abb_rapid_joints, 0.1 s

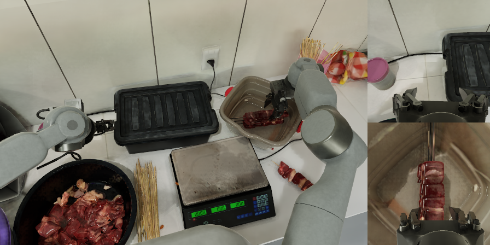R joints 42 46 -127 31 52 22 -61, 632 -591 91, 21 3 -98, 98 -6 21, 62. L joints 126 55 -96 -95 -150 27 -55, 624 101 254, 59 -7 -81, -12 -99 0, 88. Camera 72 -49 972, 56 -16 -81, -26 -96 0
T_ROB_R: MoveAbsJ [42.2,46.1,-126.9,31.3,51.5,22.1,-61.1], vmax, fine, tool0;
T_ROB_R: g_MoveTo 61.6;
T_ROB_L: MoveAbsJ [126.0,55.4,-95.6,-95.4,-149.8,27.1,-55.0], vmax, fine, tool0;
T_ROB_L: g_MoveTo 88.0;

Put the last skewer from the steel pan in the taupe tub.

T_ROB_R: MoveAbsJ [42.3,46.0,-127.0,31.6,51.4,22.0,-61.1], vmax, fine, tool0;
T_ROB_R: g_MoveTo 62.5;
T_ROB_L: g_MoveTo 89.4;
